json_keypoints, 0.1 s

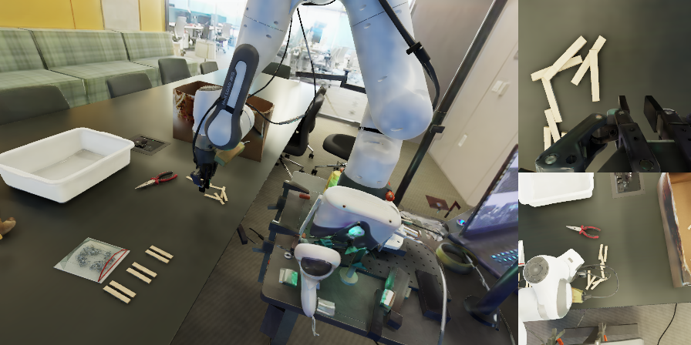R 473 27 75, -1 0 -100, 0 100 0, 21. Camera 89 662 599, 25 -82 -51, -91 -38 16
{"arm": {"points": [473.9, 27.3, 194.8, 473.0, 6.8, 74.8, 473.0, 47.8, 74.8]}}

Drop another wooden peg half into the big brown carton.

{"arm": {"points": [479.4, 0.1, 188.8, 479.8, -19.7, 68.8, 479.0, 20.5, 68.9]}}
